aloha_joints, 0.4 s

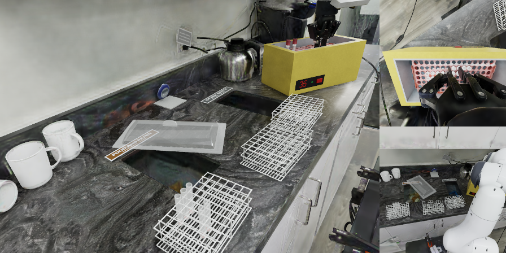R joints -17 22 -21 -100 10 121 -21, 527 -381 157, 0 0 -100, 37 93 0, 27. Camera 105 671 414, 66 -57 -49, -68 -73 -7
[-0.299, 0.384, -0.375, -1.747, 0.176, 2.105, -0.373, 0.30]

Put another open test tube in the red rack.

[-0.268, 0.279, -0.379, -1.723, 0.131, 1.980, -0.351, 0.30]
